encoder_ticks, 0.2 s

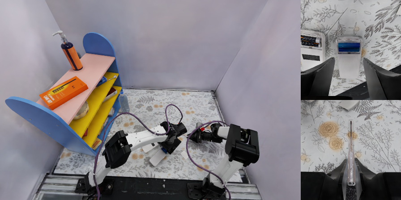R joints -19 110 50 -33 -72 -93, 310 -253 20, 29 90 -31, 95 -31 0, 12. L joints -62 127 108 -60 -2 -18, 207 -85 55, 13 -14 -98, -69 -73 1, 53. Camera -75 8 859, 64 1 -77, 4 -100 1
1829,3299,2612,1677,1231,991,12,1343,3491,3275,1363,2022,1846,53

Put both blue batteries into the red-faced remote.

1829,3299,2612,1677,1231,991,0,1344,3523,3301,1364,2013,1860,52
